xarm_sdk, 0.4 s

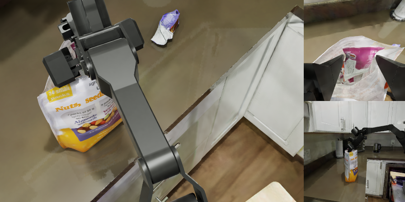R 535 -107 255, 65 -10 -76, -10 -99 4, 66. Camera 60 66 988, 37 -26 -89, -57 -82 0
arm.set_servo_cartesian([534.7, -107.0, 255.0, 176.9, -40.7, -4.0])
arm.set_gripper_position(657)

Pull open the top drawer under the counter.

arm.set_servo_cartesian([535.3, -107.2, 256.8, 176.9, -40.8, -3.9])
arm.set_gripper_position(849)
